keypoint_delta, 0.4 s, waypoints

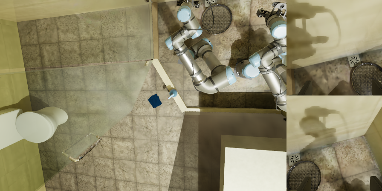R 413 1384 272, 9 87 49, 98 2 -20, 88. L -68 1383 367, 6 88 48, 99 2 -16, 88. Camera 2000, -27 94 -21, 96 27 0

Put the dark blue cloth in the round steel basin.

L487518485451500510532507476
